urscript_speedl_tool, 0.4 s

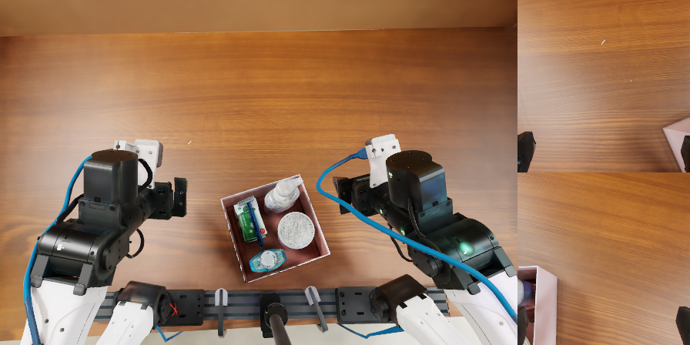R 198 583 180, -16 76 64, 97 -1 25, 95. L -190 587 165, 5 82 57, 100 -1 -7, 95. Camera 787, 0 95 30, 100 0 0

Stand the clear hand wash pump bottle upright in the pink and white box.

speedl(in_tool([-0.001, -0.001, -0.001, 0.00, 0.01, 0.00]), a=5) # right
rq_move(0) # right
speedl(in_tool([0.000, 0.000, 0.000, 0.00, 0.00, 0.00]), a=5) # left
rq_move(0) # left
